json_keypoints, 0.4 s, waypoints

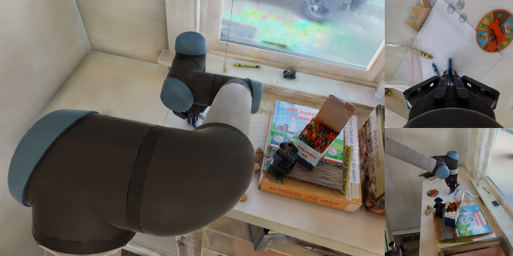R 716 199 24, 0 -1 -100, -69 72 0, 7. Camera 157 3 770, 56 20 -80, 32 -95 0
{"arm": {"points": [716.3, 199.3, 144.2, 725.9, 188.8, 24.2, 707.0, 208.6, 24.1]}}

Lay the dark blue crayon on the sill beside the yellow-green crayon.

{"arm": {"points": [740.0, 111.8, 226.1, 759.2, 106.7, 107.3, 740.7, 114.2, 105.7]}}
